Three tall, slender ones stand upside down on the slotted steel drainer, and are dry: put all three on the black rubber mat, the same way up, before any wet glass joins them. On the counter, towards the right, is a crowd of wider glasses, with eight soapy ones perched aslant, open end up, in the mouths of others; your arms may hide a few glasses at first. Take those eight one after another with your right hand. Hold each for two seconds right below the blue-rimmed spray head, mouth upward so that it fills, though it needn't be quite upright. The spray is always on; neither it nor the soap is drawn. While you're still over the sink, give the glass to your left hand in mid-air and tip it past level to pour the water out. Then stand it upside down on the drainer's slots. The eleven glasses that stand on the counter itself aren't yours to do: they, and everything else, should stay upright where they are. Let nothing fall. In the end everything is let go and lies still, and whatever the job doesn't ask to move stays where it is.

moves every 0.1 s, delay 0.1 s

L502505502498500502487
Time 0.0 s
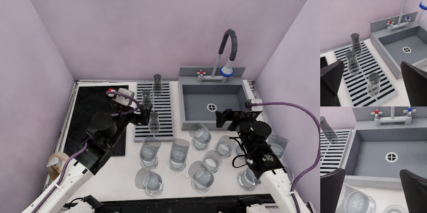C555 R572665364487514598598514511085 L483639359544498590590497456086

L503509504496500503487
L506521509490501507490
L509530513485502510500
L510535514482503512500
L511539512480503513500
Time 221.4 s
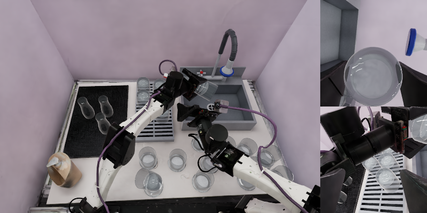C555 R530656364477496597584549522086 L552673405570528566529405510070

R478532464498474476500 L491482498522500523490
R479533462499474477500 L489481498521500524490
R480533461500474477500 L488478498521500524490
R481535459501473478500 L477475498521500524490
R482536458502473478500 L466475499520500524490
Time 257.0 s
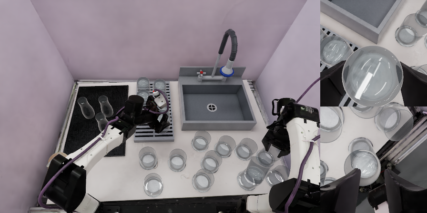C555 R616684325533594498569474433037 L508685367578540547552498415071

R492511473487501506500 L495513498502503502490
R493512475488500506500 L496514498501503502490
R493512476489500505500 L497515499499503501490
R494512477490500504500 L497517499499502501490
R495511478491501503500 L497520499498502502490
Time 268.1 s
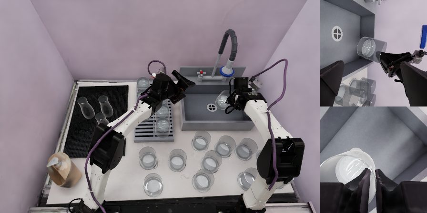C555 R594695397535571561569524432006 L536676403567532567539408506085

R477466547523499506495 L503481508494501484500
R480462543523499506495 L503481509493501483500
R482458540523499505495 L503481509493502484500
R485456536522499505495 L502482510491502482500
R486455531520499504495 L502482510489501480500
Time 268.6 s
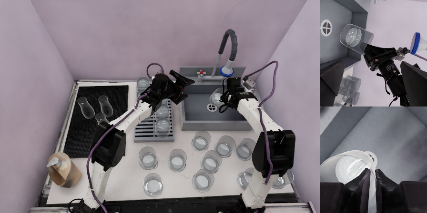C555 R590700404533569565569529434006 L537677405570531564525405518085

R488454528519499504495 L501482510486501478500
R489455527519499504495 L501482511485501477500
R489455526518499504495 L501481511485502477500
R489456526518499504495 L500481511485502478500
R490459524517499503495 L499481508488502481500
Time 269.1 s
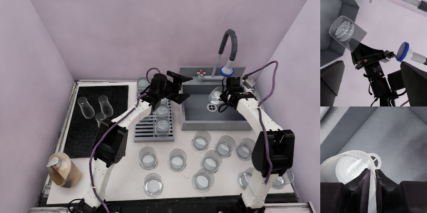C555 R589698406533566567569532435006 L538678408575528560504408539085

R492468519514499503495 L499480506492502485500
R495480511509499502495 L499479503497503489500
R498487505505499501495 L500479502500503492500
R500491502503499501495 L499480502503503494500
R500492501 L498481503504502496500
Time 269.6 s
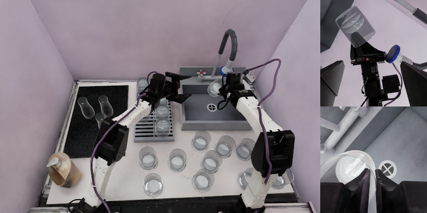C555 R587691412531559575568541439006 L538678409578527557493414550085

R500493500 L498482503504502496500
R501494499 L498485503504501497500
R502495499 L499490502503501498500
R502496499 L500497500
R502496499
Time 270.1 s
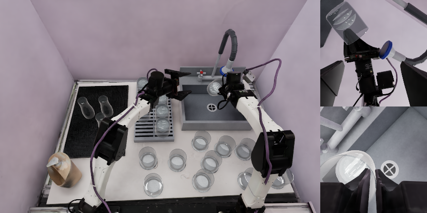C555 R586690412530559575568542440006 L538673411580521557490412547085

R501496499
R501496499 L501502500
R501496499
R501497499
R500497499
R500497499
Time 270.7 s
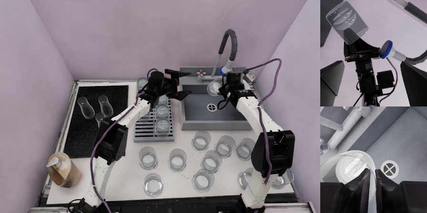C555 R586690412530559575568542440006 L538673411580521556490412547085

R500497499
hold
hold
R500503501
R500505501
